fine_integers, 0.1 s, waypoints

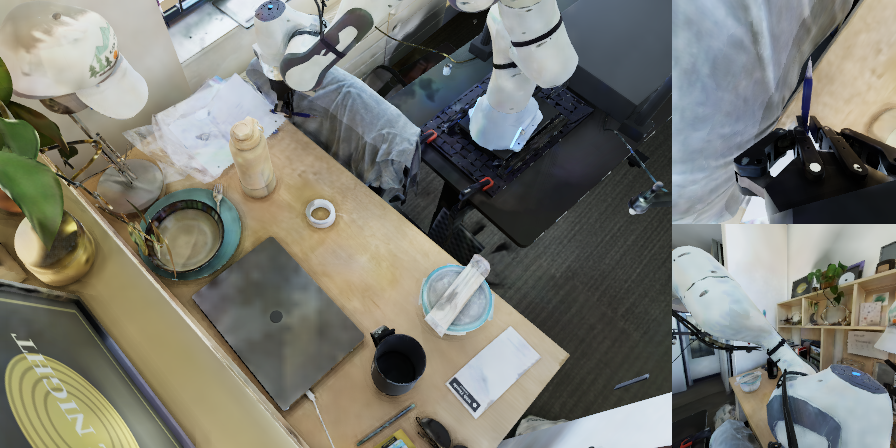R 423 -395 84, -2 2 -100, 81 59 -1, 13. Camera 930 389 1219, -29 -34 -89, -75 67 -1
42328,-39526,8439,-14130,-27729,-71,1264

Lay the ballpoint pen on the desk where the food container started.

40054,-36156,10009,-13666,-28264,-59,0
